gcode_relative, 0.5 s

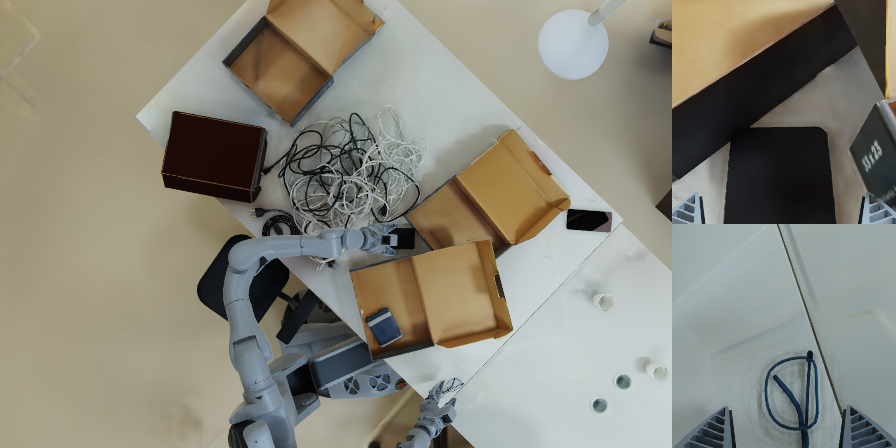R 290 -191 47, 55 15 -82, 27 -96 0, 67. L 279 397 48, 54 -19 -82, -34 -94 -1, 92. Base. Camera 111 486 2033, -1 1 -100, 95 -30 -2

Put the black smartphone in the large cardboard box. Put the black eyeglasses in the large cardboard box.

T1 G91 G1 X5.0 Y5.2 Z-9.0 A0.1 B-0.1 C0.2 S68.5
T2 G91 G1 X9.8 Y-3.6 Z-5.0 A-0.4 B0.4 C0.6 S93.6
